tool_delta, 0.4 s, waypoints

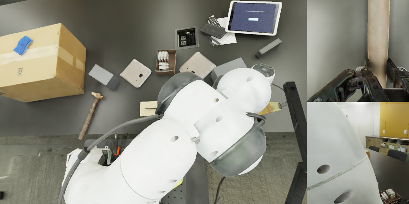R 291 934 209, 4 98 -18, -98 0 -21, 30. Camera 954, -19 94 28, 98 20 0

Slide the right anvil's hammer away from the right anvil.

R496496500500499499470
